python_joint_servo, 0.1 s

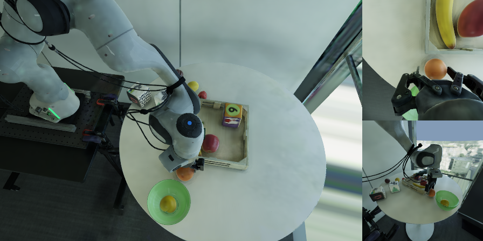R joints 5 41 -25 -104 23 138 58, 605 -204 46, -3 0 -100, 100 1 -3, 88. Camera 638 -479 874, -8 51 -86, 99 17 1
arm.servo_j([0.092, 0.710, -0.440, -1.820, 0.408, 2.413, 1.012])
arm.gripper.move(0.088)

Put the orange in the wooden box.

arm.servo_j([0.064, 0.754, -0.414, -1.795, 0.434, 2.458, 0.983])
